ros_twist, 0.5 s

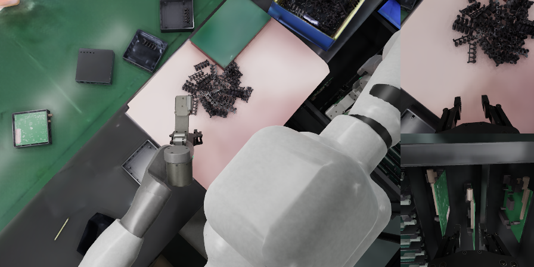R -17 -530 -177, 0 0 -100, 100 -5 0, 30. L 277 -39 83, 26 -37 -89, -75 -66 6, 34. Camera 132 68 1154, 11 -12 -99, -73 -68 0

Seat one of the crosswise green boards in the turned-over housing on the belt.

right_twist: {linear: {x: 0.000, y: -0.001, z: -0.035}, angular: {x: 0.00, y: 0.00, z: 0.01}}
right_gripper: {position: 0.000}
left_twist: {linear: {x: -0.001, y: -0.020, z: 0.004}, angular: {x: 0.14, y: -0.04, z: -0.22}}
left_gripper: {position: 0.035}
